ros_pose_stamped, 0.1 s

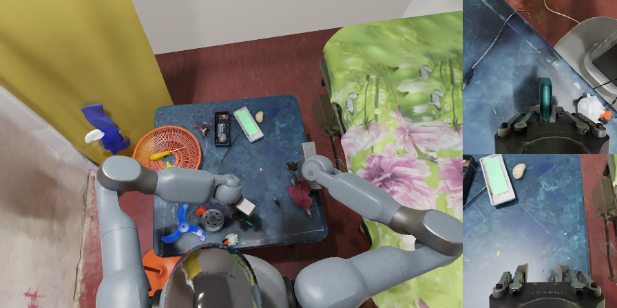R 469 -325 165, 43 1 -90, 4 -100 0, 45. L 271 -95 83, -19 -20 -96, -72 70 0, 20. Camera 55 -35 1287, 40 -3 -92, -11 -99 -2
right_pose: {position: {x: 0.4690, y: -0.3246, z: 0.1645}, orientation: {x: -0.975, y: -0.021, z: -0.219, w: 0.003}}
right_gripper: {position: 0.0450}
left_pose: {position: {x: 0.2709, y: -0.0954, z: 0.0825}, orientation: {x: 0.387, y: -0.912, z: 0.055, w: 0.129}}
left_gripper: {position: 0.0197}

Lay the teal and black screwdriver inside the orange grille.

right_pose: {position: {x: 0.4693, y: -0.3245, z: 0.1647}, orientation: {x: -0.975, y: -0.020, z: -0.219, w: 0.002}}
right_gripper: {position: 0.0455}
left_pose: {position: {x: 0.3335, y: -0.0519, z: 0.0898}, orientation: {x: 0.388, y: -0.913, z: 0.049, w: 0.116}}
left_gripper: {position: 0.0000}
